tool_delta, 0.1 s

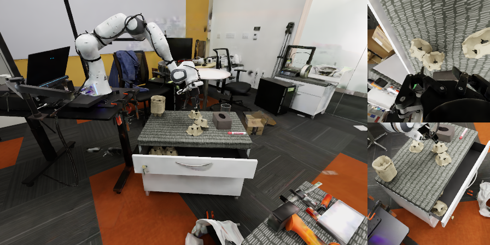R 101 475 1066, 22 94 -26, 26 20 94, 88. Camera 598, 0 47 88, 100 0 0

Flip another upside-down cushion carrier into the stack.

R486503503505495496500
